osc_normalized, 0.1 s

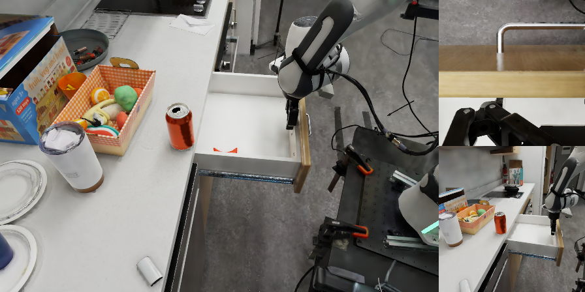R 411 -197 97, -4 -2 -100, -30 95 0, 88. Camera 341 538 809, 26 -58 -77, -91 -40 0

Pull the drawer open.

[0.003, 0.002, 0.000, 0.000, 0.000, 0.000, -1.00]
